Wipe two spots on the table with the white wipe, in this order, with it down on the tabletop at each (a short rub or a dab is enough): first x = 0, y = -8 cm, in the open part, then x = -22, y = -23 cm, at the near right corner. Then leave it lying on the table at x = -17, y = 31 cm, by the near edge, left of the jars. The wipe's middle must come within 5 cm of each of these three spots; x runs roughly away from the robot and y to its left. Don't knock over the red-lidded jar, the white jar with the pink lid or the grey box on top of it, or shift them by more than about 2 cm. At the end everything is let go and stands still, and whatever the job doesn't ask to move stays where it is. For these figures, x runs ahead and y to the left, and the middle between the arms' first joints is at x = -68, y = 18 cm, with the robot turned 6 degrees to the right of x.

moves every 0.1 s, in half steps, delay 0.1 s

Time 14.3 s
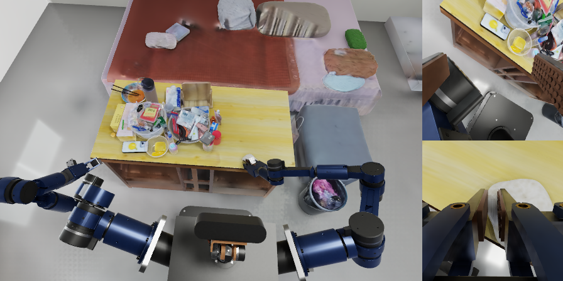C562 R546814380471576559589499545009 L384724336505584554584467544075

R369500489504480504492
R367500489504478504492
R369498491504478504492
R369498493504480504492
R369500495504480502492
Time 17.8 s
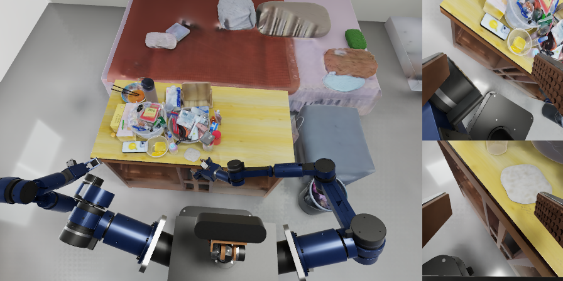C562 R481807371439564547562500579075 L384724336505584554584467544075

hold
hold
hold
hold
hold
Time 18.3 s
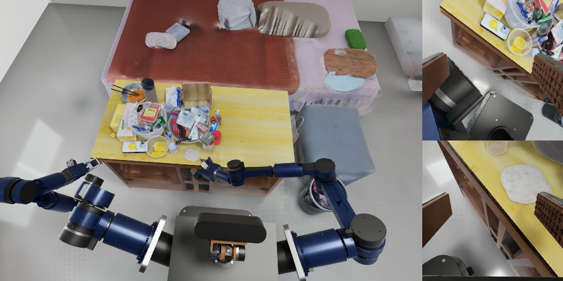C562 R481807371439564547562500579075 L384724336505584554584467544075

hold
hold
hold
hold
hold
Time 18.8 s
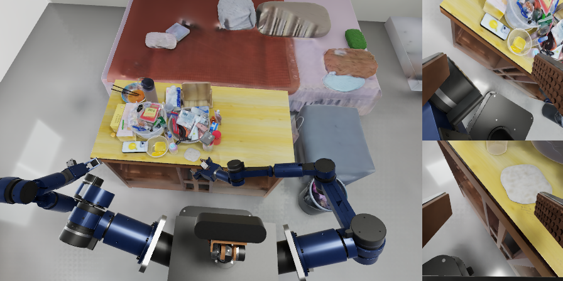C562 R481807371439564547562500579075 L384724336505584554584467544075

done
